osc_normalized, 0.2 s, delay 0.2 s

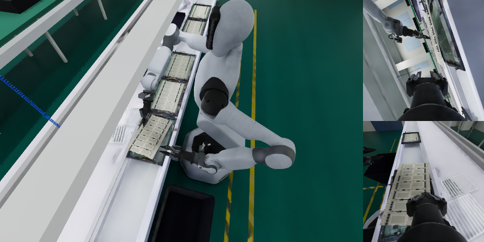R 413 185 64, 7 61 -79, 99 -12 0, 7. L 224 359 156, 100 0 6, 6 35 -93, 38. Camera 22 701 1052, 13 -52 -84, -97 -24 0

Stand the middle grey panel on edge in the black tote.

[-0.044, 0.060, 0.099, 0.122, -0.006, -0.190, 1.00, 0.000, 0.000, 0.000, 0.000, 0.000, 0.000, 0.17]
